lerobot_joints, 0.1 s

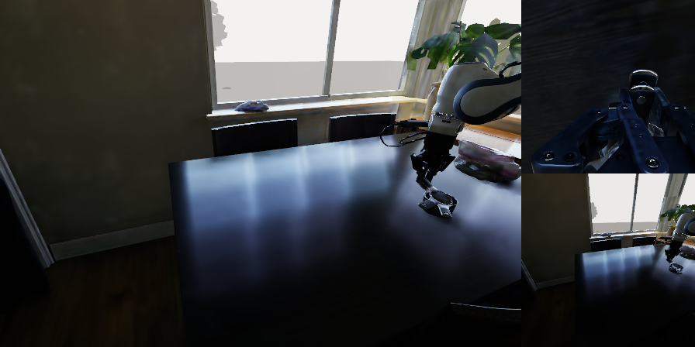R joints -73 64 56 -94 -60 124 -155, 602 -301 69, 4 2 -100, -36 -93 -3, 25. Camera 208 516 444, 79 -43 -44, -47 -88 1
{"j1.pos": -73.1, "j2.pos": 64.0, "j3.pos": 56.3, "j4.pos": -94.3, "j5.pos": -60.5, "j6.pos": 124.5, "j7.pos": -155.0, "grip.pos": 29}

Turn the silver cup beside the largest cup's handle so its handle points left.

{"j1.pos": -72.6, "j2.pos": 64.7, "j3.pos": 55.6, "j4.pos": -93.4, "j5.pos": -60.6, "j6.pos": 124.8, "j7.pos": -153.4, "grip.pos": 0}
